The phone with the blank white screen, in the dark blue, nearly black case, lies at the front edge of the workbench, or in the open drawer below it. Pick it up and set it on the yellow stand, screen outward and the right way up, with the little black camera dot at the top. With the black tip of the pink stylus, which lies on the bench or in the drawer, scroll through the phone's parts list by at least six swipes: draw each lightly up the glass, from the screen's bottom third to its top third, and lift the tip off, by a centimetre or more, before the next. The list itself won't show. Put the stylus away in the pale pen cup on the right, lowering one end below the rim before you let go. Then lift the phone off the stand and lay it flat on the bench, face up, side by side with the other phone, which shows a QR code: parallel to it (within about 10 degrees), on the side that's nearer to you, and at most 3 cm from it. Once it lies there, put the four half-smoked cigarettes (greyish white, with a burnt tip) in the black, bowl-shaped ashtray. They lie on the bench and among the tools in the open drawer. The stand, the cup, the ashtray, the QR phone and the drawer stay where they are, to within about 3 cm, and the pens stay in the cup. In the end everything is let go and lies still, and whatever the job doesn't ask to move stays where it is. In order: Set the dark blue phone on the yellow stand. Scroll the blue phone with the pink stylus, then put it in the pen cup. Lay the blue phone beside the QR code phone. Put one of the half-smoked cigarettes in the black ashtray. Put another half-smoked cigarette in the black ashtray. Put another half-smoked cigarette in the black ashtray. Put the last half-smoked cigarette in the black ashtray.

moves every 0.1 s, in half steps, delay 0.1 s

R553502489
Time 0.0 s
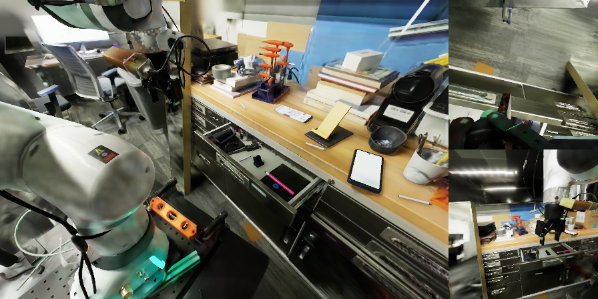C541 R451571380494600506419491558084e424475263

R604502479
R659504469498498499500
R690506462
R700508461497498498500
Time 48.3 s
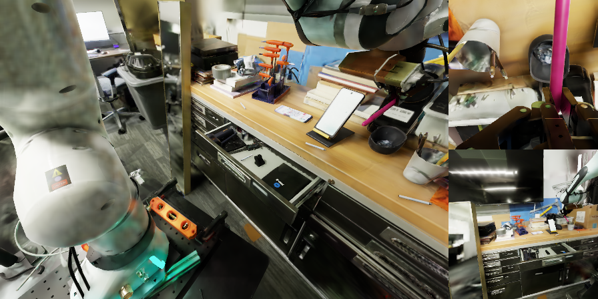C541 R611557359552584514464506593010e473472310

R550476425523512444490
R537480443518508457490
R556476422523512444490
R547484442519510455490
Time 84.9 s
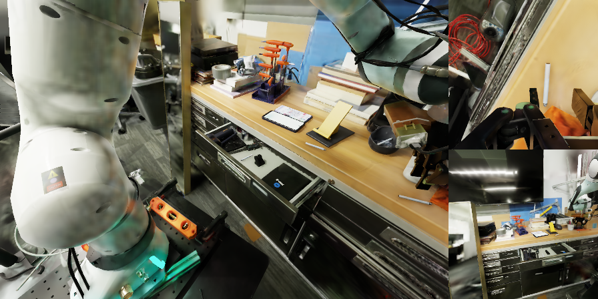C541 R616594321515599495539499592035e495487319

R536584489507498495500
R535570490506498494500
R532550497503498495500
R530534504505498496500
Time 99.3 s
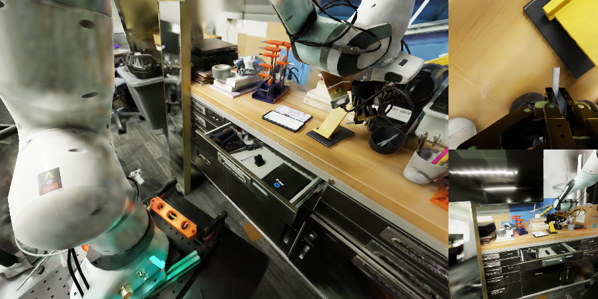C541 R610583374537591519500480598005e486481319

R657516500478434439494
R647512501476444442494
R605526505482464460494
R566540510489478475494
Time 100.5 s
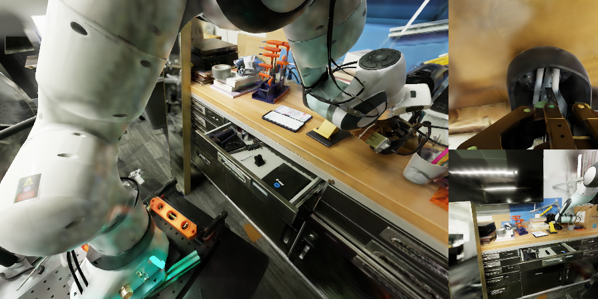C541 R632597373558578523465498594005e503497321

R510484499
R505490499
R503494499
hold
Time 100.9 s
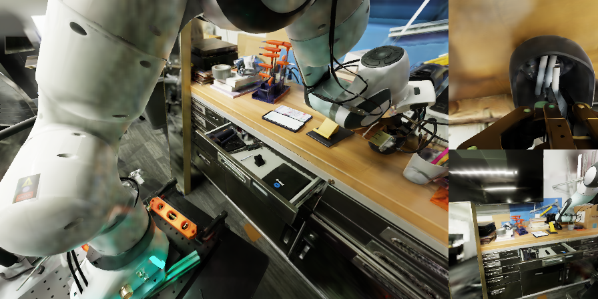C541 R634595373559577524463499593005e503497321

hold
hold
hold
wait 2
R498500499500500500514
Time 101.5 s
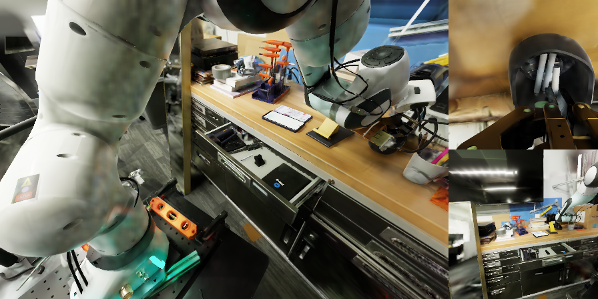C541 R634595373559577524463499593005e503497321

R498500499500500500511
R498500499500500500510
hold
hold
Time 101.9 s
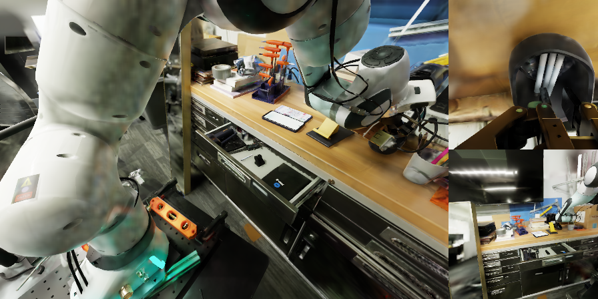C541 R634595373559577524463499593016e503497320

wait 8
R485478494
R472456489
R443436483498500503500
R415424479499498506500
R363448481495496513512
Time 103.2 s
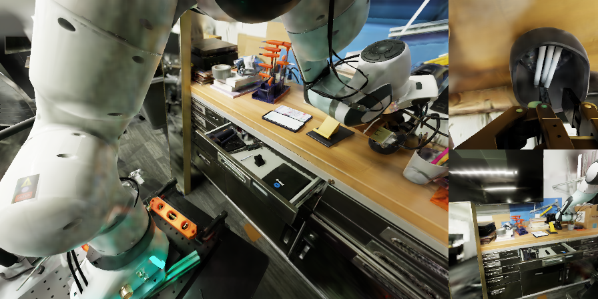C541 R631590373560576524463499593016e500493319

R322478485492494523512
R290506488490492529509
R277518487489492531500
R276520493488492532500
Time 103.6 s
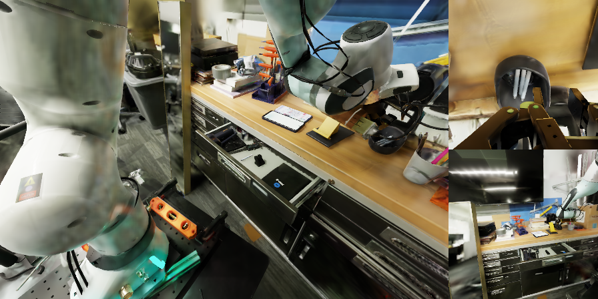C541 R611586373553581525459499591028e488482316

R279518500490494533500
R288516524488496537500
R298514543487496539500
R310522562484498539500
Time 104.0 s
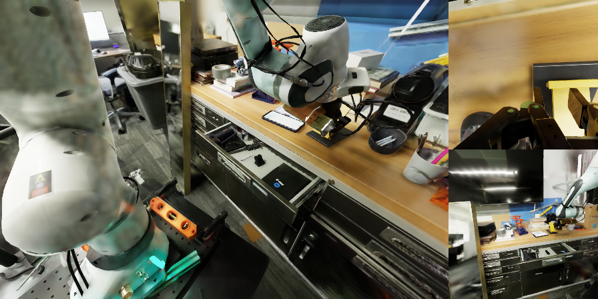C541 R576592377535591522451498587028e473473313

R323532571483498538500
R335554571482500536500
R346572568479500532500
R353590563479502529500
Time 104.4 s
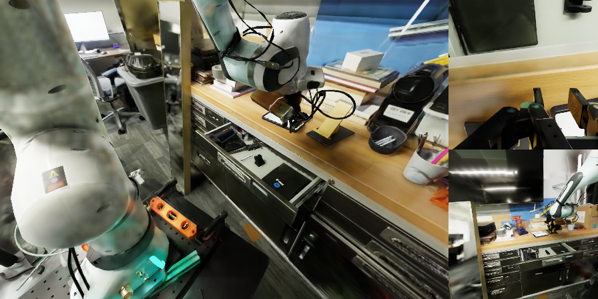C541 R552597388519597516447496585028e467471314

R360604563477502528500
R371616560478504526500
R383622560477504524500
R425618547483506518500
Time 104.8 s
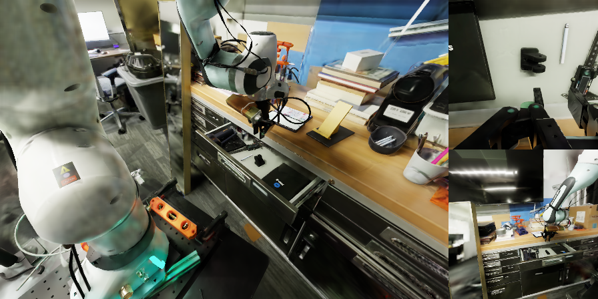C541 R529612396505600506444498583028e468473321

R464612535487506511500
R497578521492508507500
R514546515496510502500
R519520515498510499500
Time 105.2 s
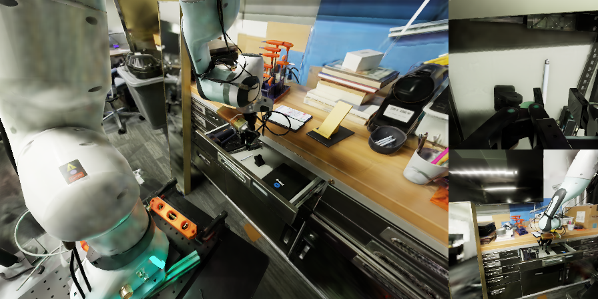C541 R519627400498600500443499582028e474479330

R520504514499510497500
R517500510499510497500
R516500509499510497500
R512504507498506499500
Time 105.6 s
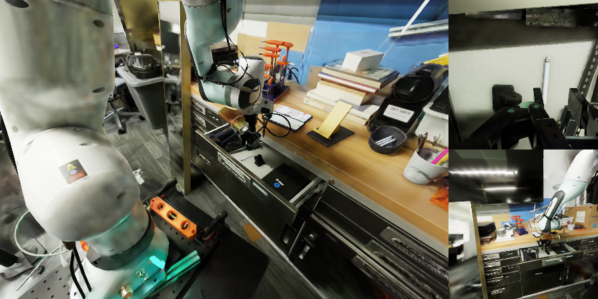C541 R520627401499600501445499583028e475480331

R506506506
R501506503
R499504502
hold
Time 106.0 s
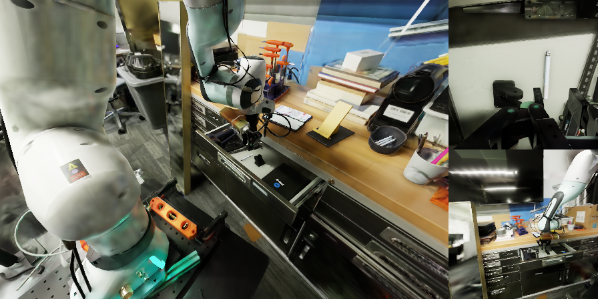C541 R521628402499600500447499584028e475481332

hold
R498496496
R499496495
R498496496
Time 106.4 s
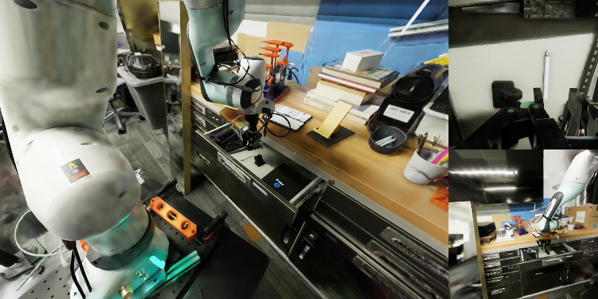C541 R521628402499600500447499584028e476481332

R499496497
R499496497
R499496497
hold
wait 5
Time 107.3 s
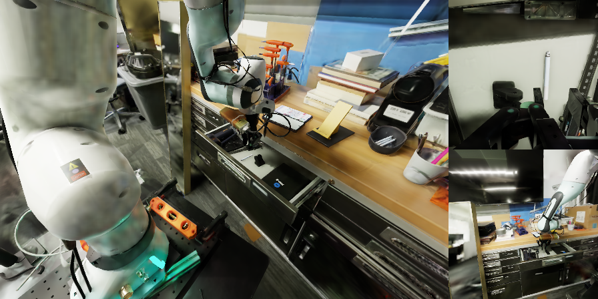C541 R521628402499600500447500584028e476481332

hold
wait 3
R497528498
R494554499
R495580501
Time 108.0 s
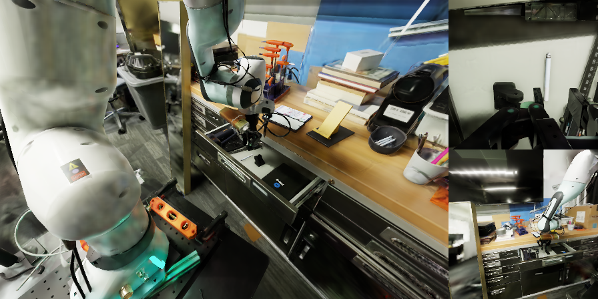C541 R521629400498600499446500584028e476482333

R495600509
R499594513
R502580517
R507558520
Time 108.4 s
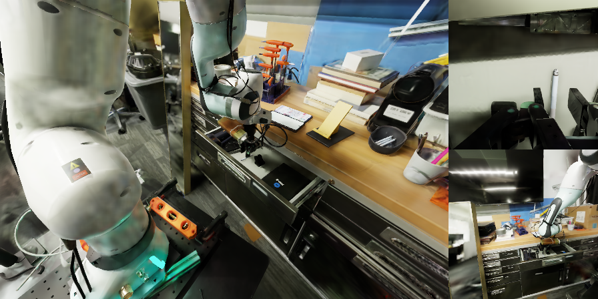C541 R519640399498600498445500583028e479486337

R512540523504504498500
R512532523505504496500
R512528523505504496500
R511528520504504498500
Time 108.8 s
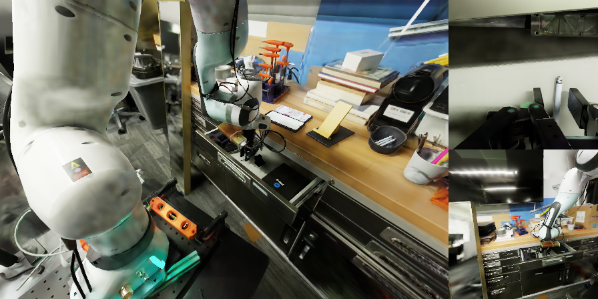C541 R519643399498600498445500583028e481488339

R510528519
R510528519
R510528519504504498500
R510526519504504498500
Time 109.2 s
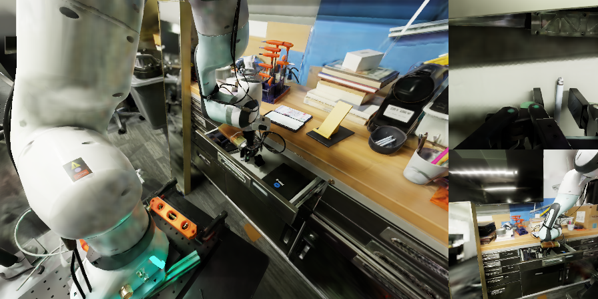C541 R519645399497600498445500583028e481489340

R510524519502504497500
R510522519502504497500
R510522519505504496500
R509520521504504498472
